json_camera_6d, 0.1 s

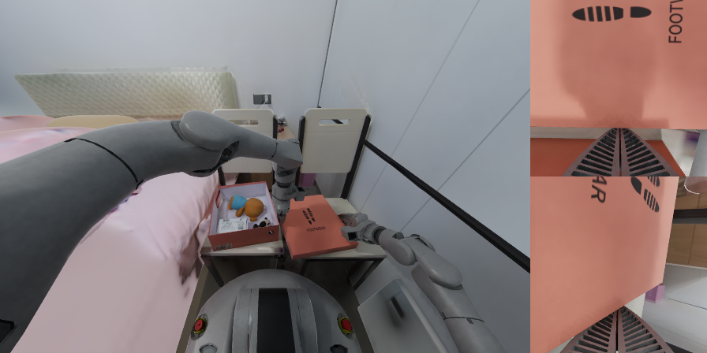R 386 207 762, -9 -2 100, -20 -98 -3, 0. L 73 224 719, -1 82 57, 19 56 -81, 0. Base. Camera 653, 0 -81 -59
{"right": {"position": [0.386, 0.207, 0.762], "rotation": [-0.975, 0.204, -0.086, -0.202, -0.979, -0.034], "gripper": 0.000}, "left": {"position": [0.073, 0.224, 0.719], "rotation": [0.981, -0.105, 0.162, 0.193, 0.558, -0.807], "gripper": 0.000}, "base": [0.000, 0.000, 0.000]}

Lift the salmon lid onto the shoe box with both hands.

{"right": {"position": [0.383, 0.194, 0.749], "rotation": [-0.975, 0.203, -0.086, -0.201, -0.979, -0.026], "gripper": 0.000}, "left": {"position": [0.071, 0.209, 0.710], "rotation": [0.981, -0.097, 0.167, 0.193, 0.564, -0.803], "gripper": 0.000}, "base": [0.000, 0.000, 0.000]}
